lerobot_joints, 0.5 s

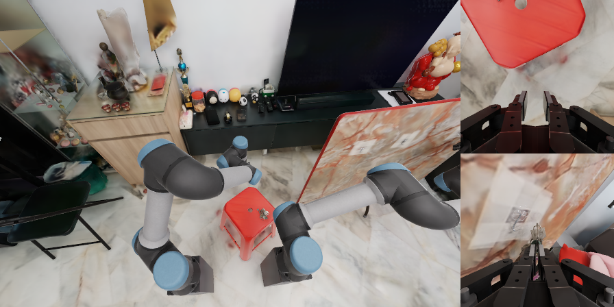R joints -263 -28 43 -177 -55 -46, 385 -1190 483, 66 -71 -26, -50 -66 56, 3. L joints -225 -60 106 -135 -90 131, 509 -68 204, 0 0 -100, -6 100 0, 22. Camera -91 23 1173, 62 -4 -79, -9 -100 -3
{"right_j1.pos": -263.4, "right_j2.pos": -27.5, "right_j3.pos": 43.1, "right_j4.pos": -177.4, "right_j5.pos": -54.9, "right_j6.pos": -46.1, "right_grip.pos": 3, "left_j1.pos": -224.9, "left_j2.pos": -60.2, "left_j3.pos": 105.8, "left_j4.pos": -135.5, "left_j5.pos": -89.9, "left_j6.pos": 131.3, "left_grip.pos": 26}

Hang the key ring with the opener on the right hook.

{"right_j1.pos": -263.0, "right_j2.pos": -26.9, "right_j3.pos": 42.4, "right_j4.pos": -177.0, "right_j5.pos": -55.1, "right_j6.pos": -45.9, "right_grip.pos": 1, "left_j1.pos": -224.9, "left_j2.pos": -60.2, "left_j3.pos": 105.8, "left_j4.pos": -135.5, "left_j5.pos": -90.0, "left_j6.pos": 131.3, "left_grip.pos": 26}
